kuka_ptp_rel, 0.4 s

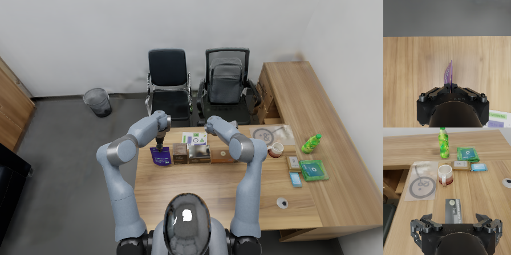R joints -114 -85 47 75 -135 34 65, 573 -324 199, 5 -60 -80, -100 -2 -4, 103. L joints 115 78 -57 -72 116 -26 -66, 545 183 173, -9 11 -99, 100 3 -9, 4. Camera -89 -14 1349, 57 0 -82, -1 -100 -1

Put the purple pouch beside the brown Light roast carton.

R: GRIP(103.2)
L: PTP_REL {A1 3.95, A2 0.71, A3 -1.69, A4 4.61, A5 2.55, A6 0.56, A7 -1.14}
L: GRIP(0.0)
